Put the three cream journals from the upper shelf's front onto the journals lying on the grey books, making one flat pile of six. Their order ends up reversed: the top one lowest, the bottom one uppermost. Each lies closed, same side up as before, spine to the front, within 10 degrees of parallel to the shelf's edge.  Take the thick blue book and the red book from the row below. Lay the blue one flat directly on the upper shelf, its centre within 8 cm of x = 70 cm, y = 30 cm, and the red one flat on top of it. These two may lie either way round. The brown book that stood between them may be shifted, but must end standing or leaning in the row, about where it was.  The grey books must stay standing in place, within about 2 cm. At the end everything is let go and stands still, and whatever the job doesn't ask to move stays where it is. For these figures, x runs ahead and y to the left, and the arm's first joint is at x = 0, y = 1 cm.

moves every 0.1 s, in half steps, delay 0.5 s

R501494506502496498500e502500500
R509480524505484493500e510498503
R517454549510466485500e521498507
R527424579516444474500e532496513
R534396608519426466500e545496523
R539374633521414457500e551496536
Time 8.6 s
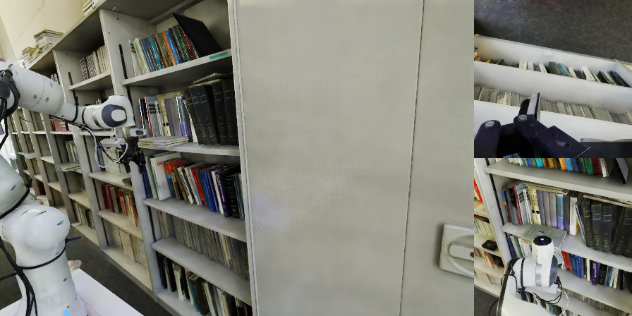C513 R376570505503600503412501548087e342487388

R538358651520404448500e553496548
R534346663517400440500e552498560
R526338668514400433500e544500569
R516334664513404427500e535502574
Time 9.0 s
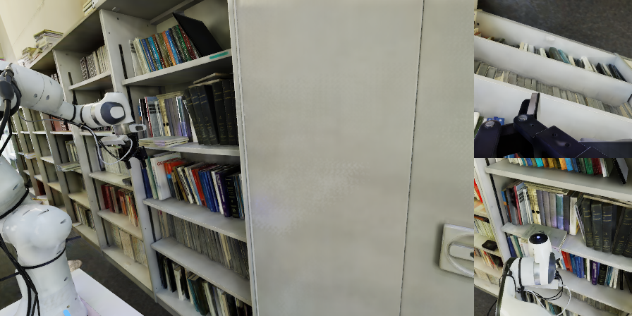C513 R378564511510599510406506533087e344487388

R505336654509412425500e525504575
R495344639507422426500e516504571
R490358620504434432500e506506566
R489380598503448442500e500506557
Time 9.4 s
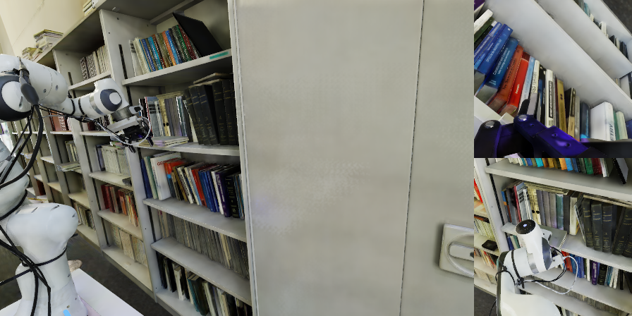C513 R382543530526592530405531490087e350487391

R493412572502466458500e497504546
R499444546500480474500e495504534
R505468531500490484500
R507478521499494490500
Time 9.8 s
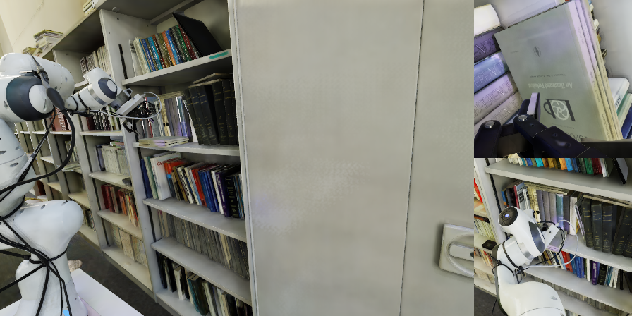C513 R382521549539577550435562457087e355487398

R508482517501496492500
R508484515501496494500
R508484515501498494500
R506488513
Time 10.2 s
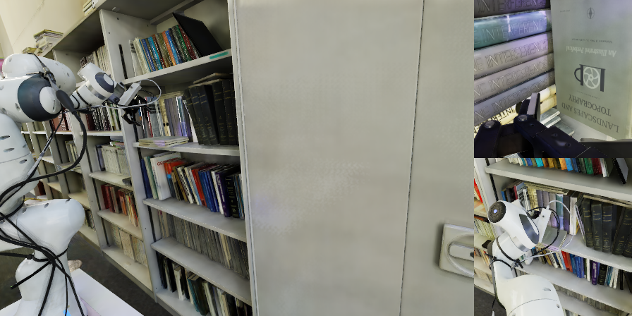C513 R379510558544569558456573448087e355487403

R502492510
R499496506
hold
hold
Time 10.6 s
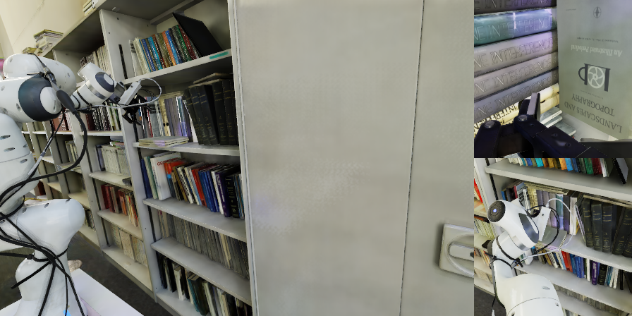C513 R380509559544568559458574447087e355487404

R501500496
R501502496
R501502496
R501502496
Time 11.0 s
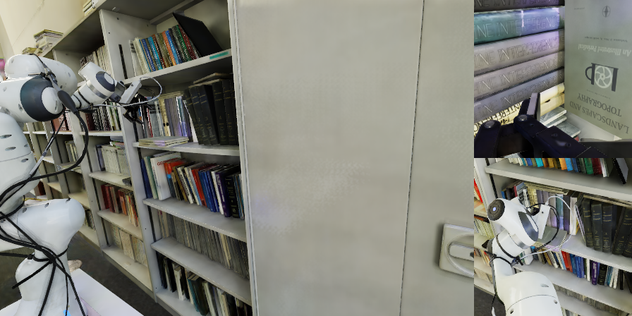C513 R380507560545567559460575447087e354488405

R501502496
R501502496
R501502496
R501502496
R501502496
R499502496
R499502496
R499502496
R499502496
R499502496
R499502496
R516518529498498502460
R533538562495498503460
R551554595495496505460
R558560624495496505460
R564558641495496503460
R565554647497498504460
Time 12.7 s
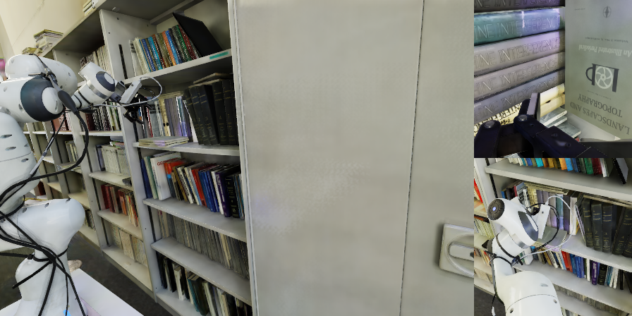C513 R381507561545567559460575447086e354488406

R565548647498498502460
R566544643500498500465
R567538635502498498475
R566534627502498498485
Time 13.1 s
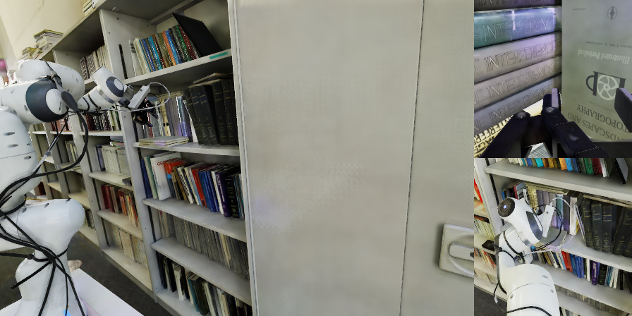C513 R387516568542571556458570443049e353490414

R548534596504498499495
R532536568
R516536543
R508532529
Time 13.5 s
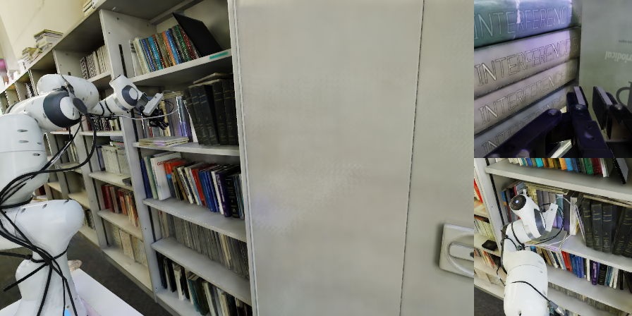C513 R395525584540574554456567440010e351497432

R507530523506498503500
R508532517506498503500
R508536513505500505500
R506538511505500505500
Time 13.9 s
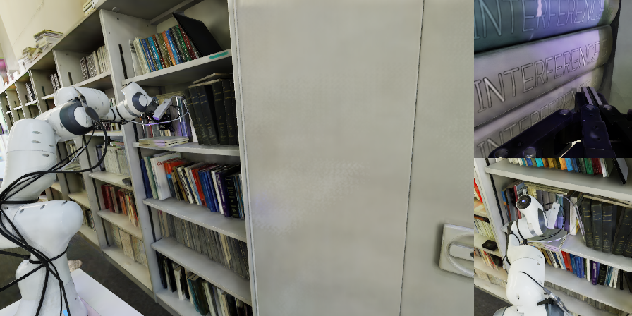C513 R401532594541574553457567440000e352505445

R502528502501500508500
R497520495496500512500
R491518480492500515500
R486518470485500518500
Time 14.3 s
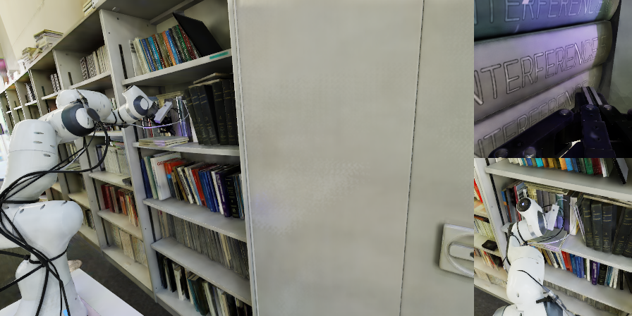C513 R401536596541574553458567439000e352506446

R482518457483500520500
R479518450481500519500
R483516463485500516500
R489516476490498513500
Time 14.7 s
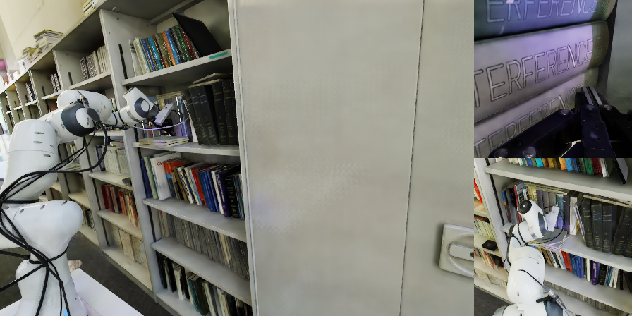C513 R401538596541574553458567439000e352506446

R490492482499498506500
R490470482506498501500
R476458460515498494500
R461452438524500487500
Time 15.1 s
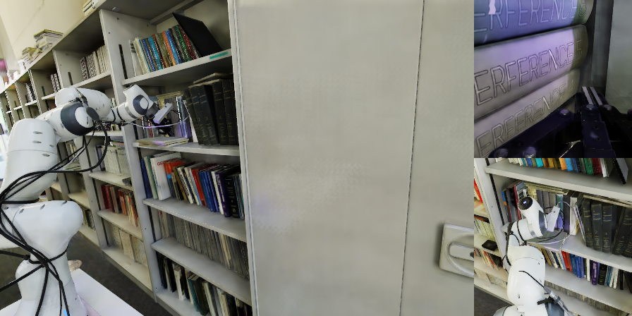C513 R399538591537580548454561435000e352505444

R443464405531500484500
R430484376535500485500
R423504355536498487500
R420520343536496489500
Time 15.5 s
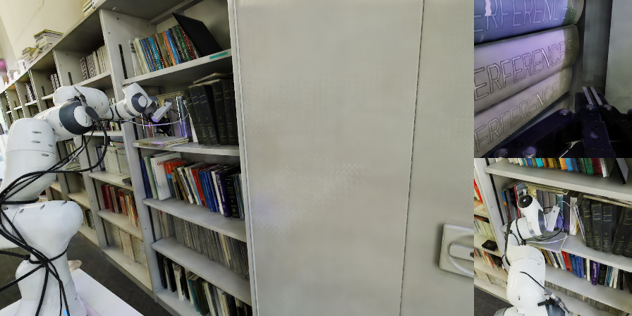C513 R397536589536580548454560434000e352503442

R420526343534494491500
R421528349533492493500
R424522369529492494500
R432518387527492496500
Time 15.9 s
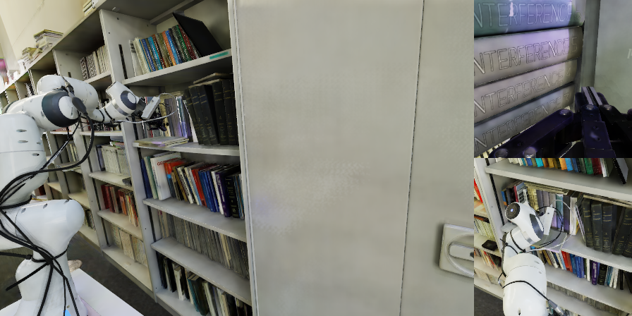C513 R392527581548567557463574444000e351494426

R455514422518494499500
R477512450512498502500
R492510473506500503500
R498508486
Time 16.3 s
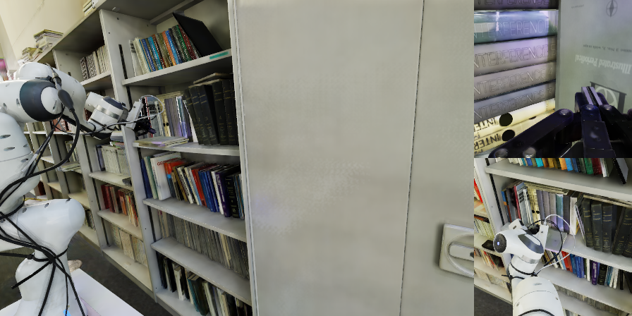C513 R383528562554551567472586457000e356488403

R499506494
R499506496
R499504496
R498502498
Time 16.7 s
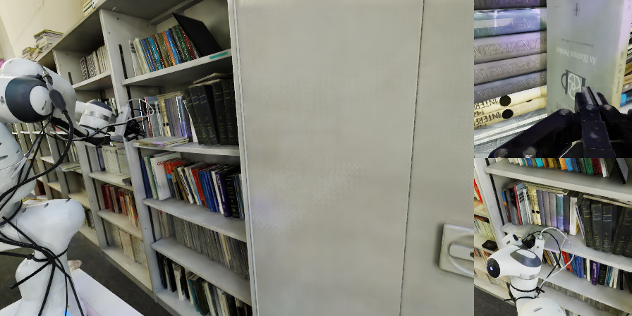C513 R376529551553544573476590463000e359487390

hold
hold
hold
hold
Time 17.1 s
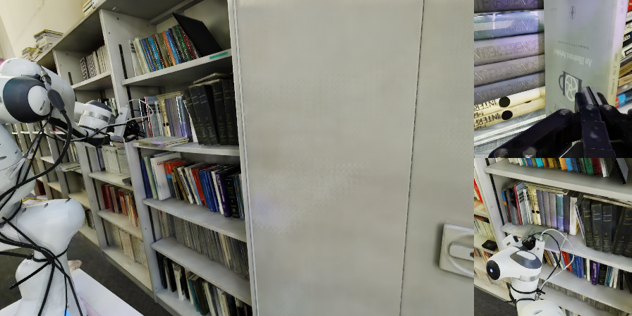C513 R376530550553544572475590464000e359487389

hold
hold
hold
hold
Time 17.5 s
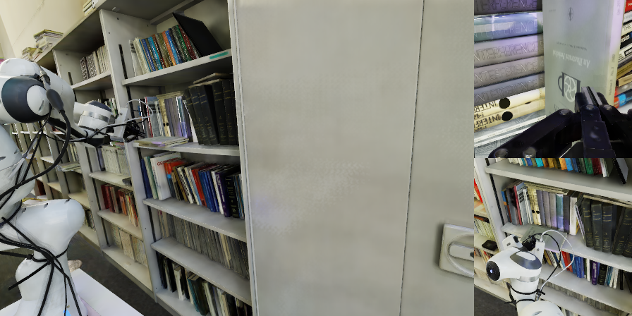C513 R376530550553543572475590465000e358487389

hold
R499508496511498492532
R496514489525496483532
R492522483534494479530
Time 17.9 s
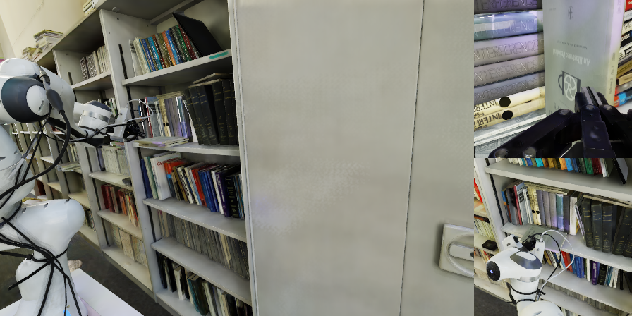C513 R375530550553543573475590465000e358487389

R489528476538494477520
R490524474538494477511
R494518475540496478500
R499514482535500481500
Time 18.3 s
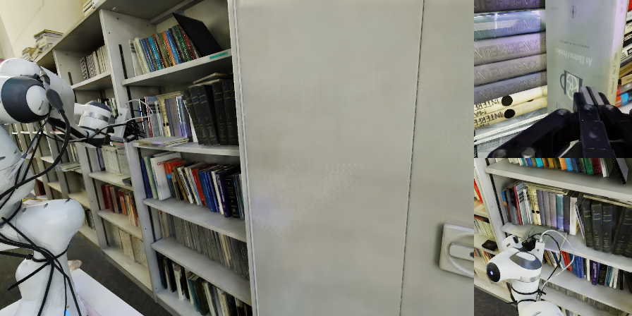C513 R375530550554540575477592467007e358487389

R501512490531500482500
R509508505522502489500
R513508518515502492500
R520504531509502495500
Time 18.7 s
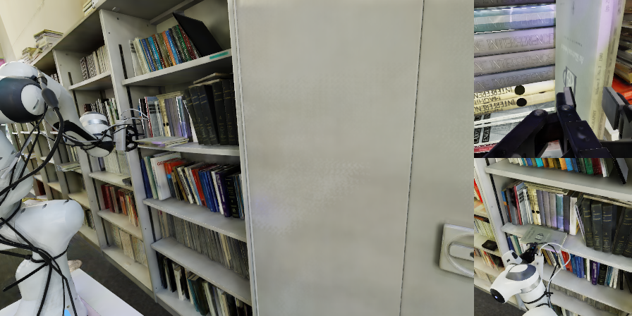C513 R374535548554519582491598484033e357487387

R521500537507504497500
R524496542504504499500
R525492548504504499500
R520490543
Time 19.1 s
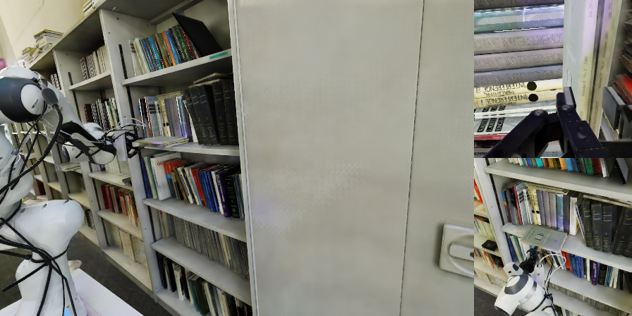C513 R374538546553504585499600497033e356487387

R513492536
R508492529
R504492525
R505490523
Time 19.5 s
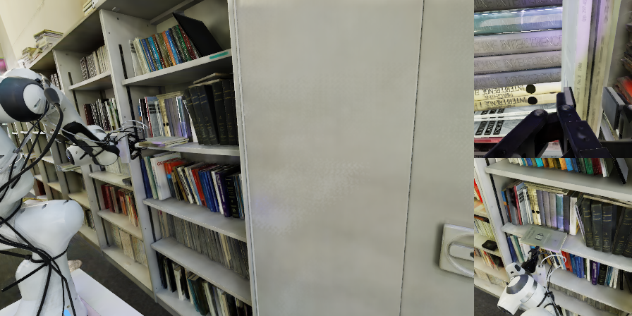C513 R377540548553502585500600498033e356487390

R505490521
R503492519
R502496514
R499498508
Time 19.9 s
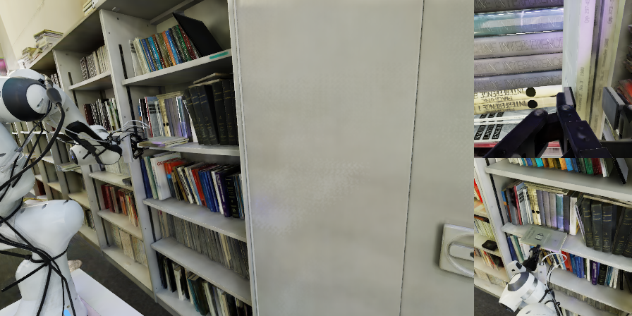C513 R378540550554501584500600499033e355487393

hold
hold
R499498496
R499498496
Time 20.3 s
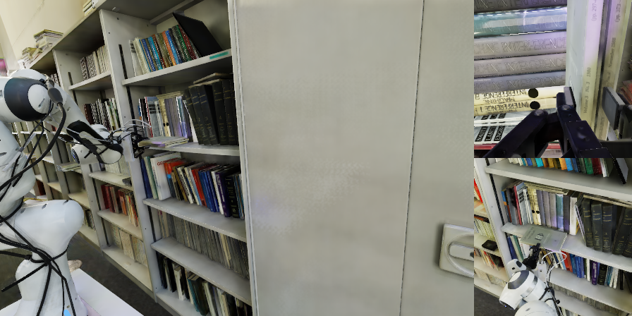C513 R379539552554500584500600500033e355487394

R499498496
R499498496
R499498496
R499498496
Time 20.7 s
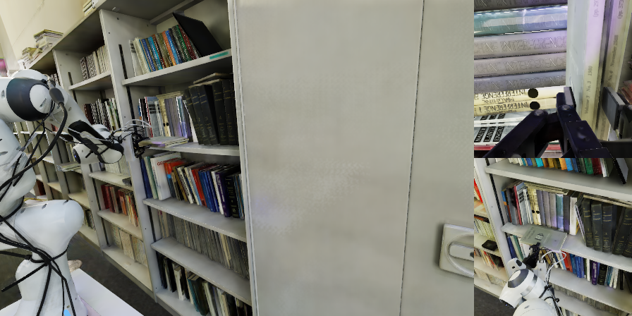C513 R379539554554500584500600500033e355487396

R501500496
R501500496
R501500496
R501500496
R501500496
R501500496
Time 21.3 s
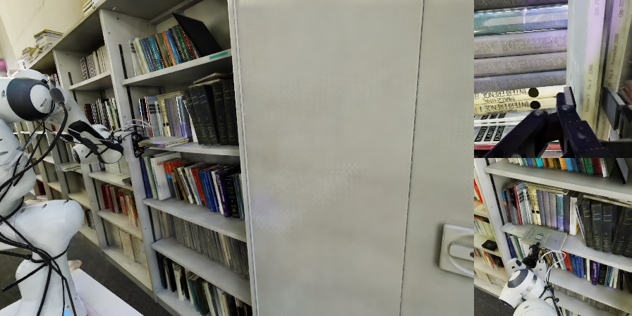C513 R379539553554500584500600500033e355487396

R499500496
R499500496
R499502496
R501502496
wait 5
R500500500500500500467
R500498500500500500467
R500498500500500500471
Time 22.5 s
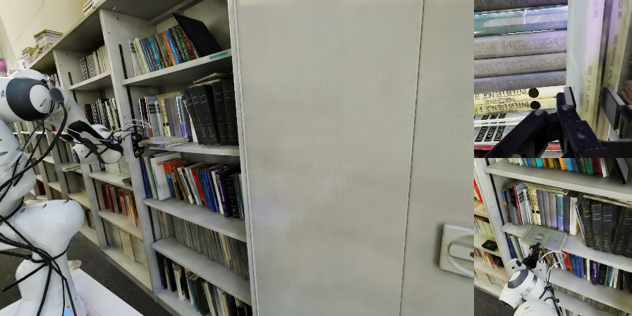C513 R379539553554500584500600500033e355487395

R500498500500500500480
R499464504500500500489
R497432506502500498489
R494392513503502496489
R491360521503502496490
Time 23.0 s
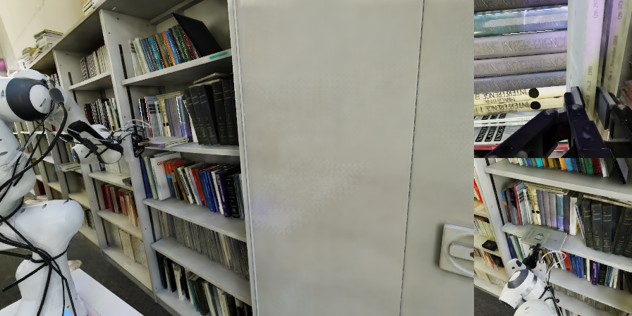C513 R379539553554500584500600500015e355487395

R485338530503504494490
R480328539505504493490
R477326545505506491490
R472328550505506491490
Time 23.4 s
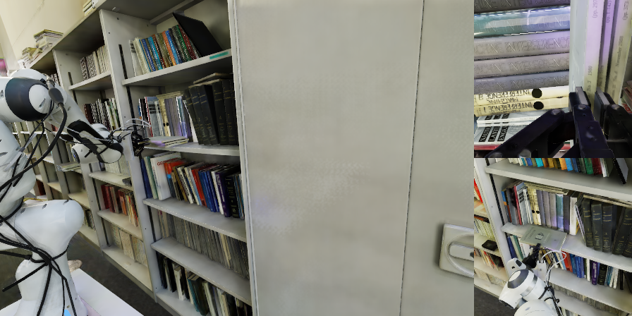C513 R379536553555499584500600501011e355487394

R473330557503506490490
R476332563503506490490
R486344577503504490490
R494356592503504492490
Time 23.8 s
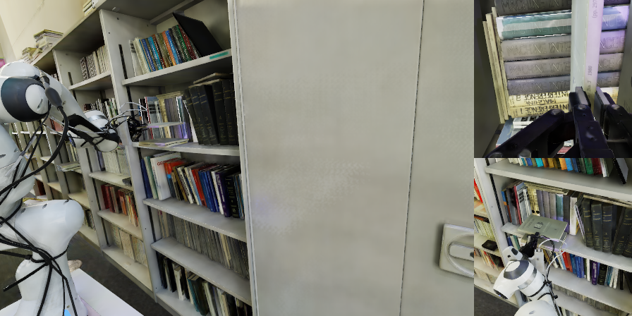C513 R378515555557495582503600505011e356487391

R511386613501502494490
R527410629
R547442645
R562462653
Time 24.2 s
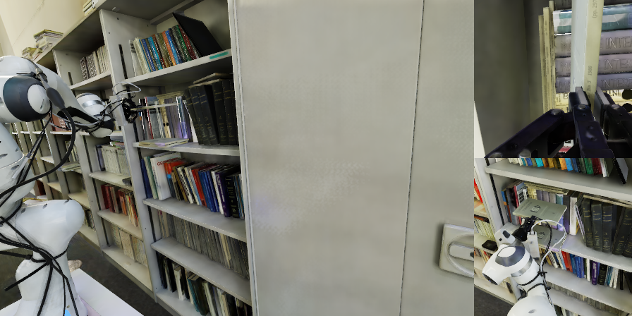C513 R376492558559489580506599509011e355487393

R565476649
R561482645501498494490
R548482626501496494490
R536482613501496494490
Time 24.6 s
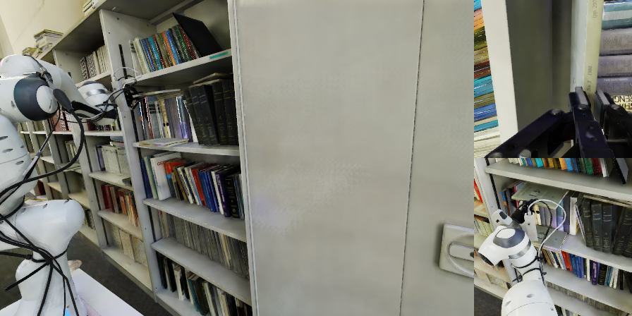C513 R378476568561487578508599511011e354488403

R528484597501496496490
R525486587
R516488569
R508490552501494496490
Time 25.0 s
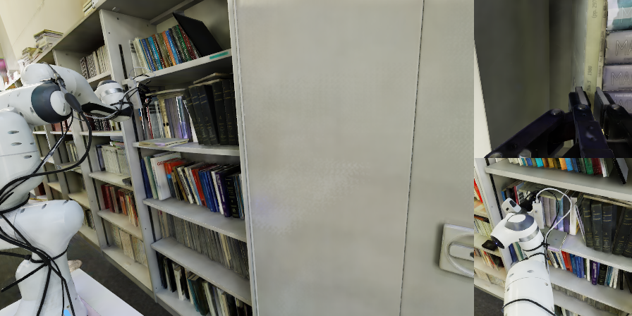C513 R389476584562487578508599510011e352491419

R502490541
R499492532
R498492528
R498492524
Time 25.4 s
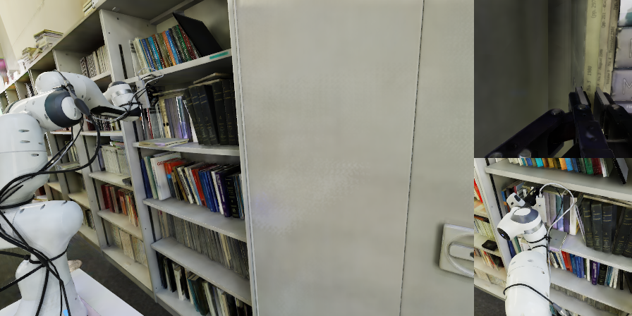C513 R394475593562487578509599510011e352496430

R499492522
R498492516
R499492510
R497494504
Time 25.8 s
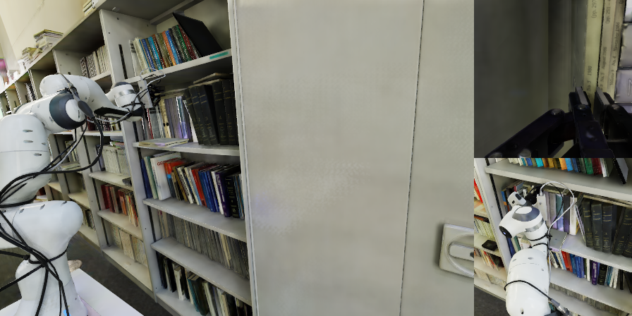C513 R395475596561486578510599510011e352498434

R498494500
R499494496
R499494494
R499494494
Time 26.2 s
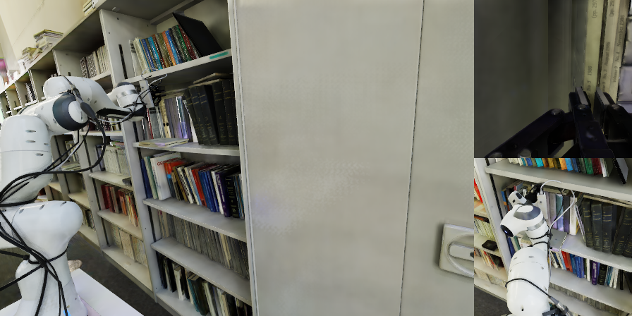C513 R395475599560486579510599510011e353499436

R499496494500502500522
R499496494500502500522
R488500474500502502521
R474510456500502502512
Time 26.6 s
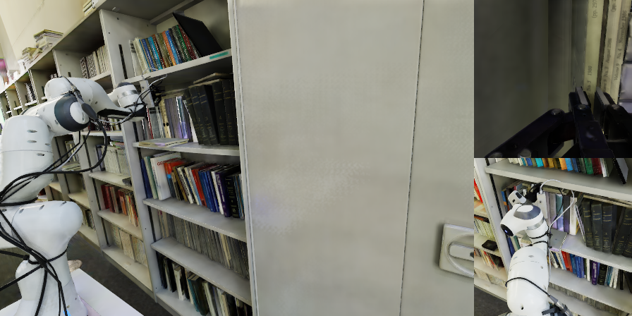C513 R395475600559486579510599510011e353500437

R458526427495502503500
R444538403495502505500
R435558379492502511500
R432576360490502515500
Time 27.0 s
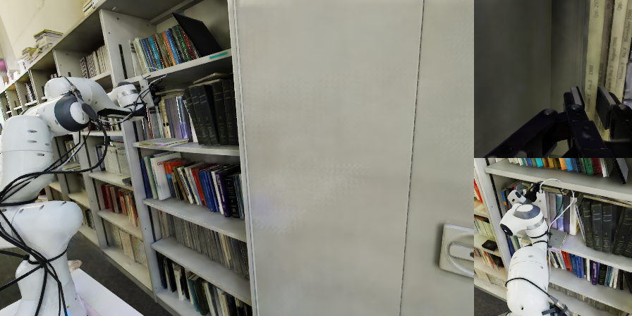C513 R395473600559485579511599511025e353499437

R438606357483502520500
R447628357479500521500
R459654367474500522500
R470672374472500524500
